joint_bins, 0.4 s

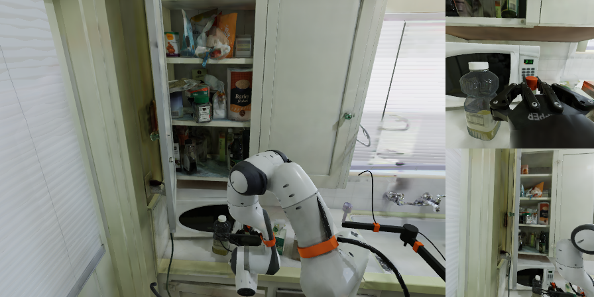R joints 9 41 1 -145 -130 82 3, 513 -123 164, 77 -63 5, -63 -78 1, 29. Camera -240 526 978, 77 -52 -37, -55 -83 0

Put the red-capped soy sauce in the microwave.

129 128 128 128 129 128 129 0
